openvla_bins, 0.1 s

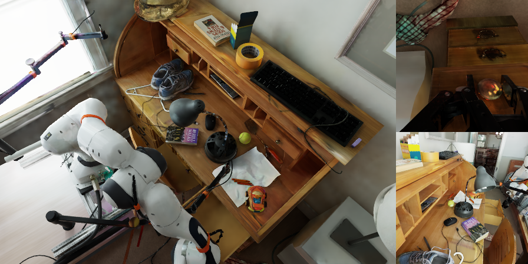R 42 600 1248, 32 20 93, -62 -70 36, 39. Camera 1446, 0 -50 -86

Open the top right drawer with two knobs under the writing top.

128 128 128 129 128 128 179
